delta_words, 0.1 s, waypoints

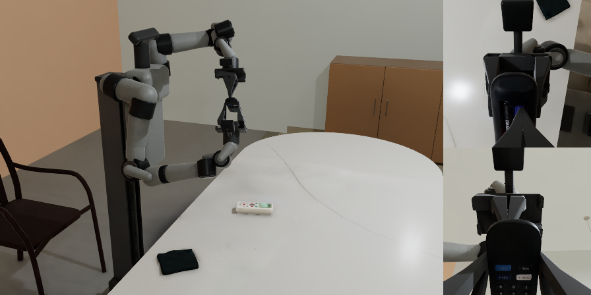R 36 431 1600, 3 -88 48, 99 -5 -15, 42. L 29 403 1613, -2 83 -55, -99 7 14, 0. Camera 822, 0 34 94, 100 0 0

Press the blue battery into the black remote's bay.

R up 1 away 1 tipaway 0 close 14 L left 1 down 13 near 5 tipleft 1
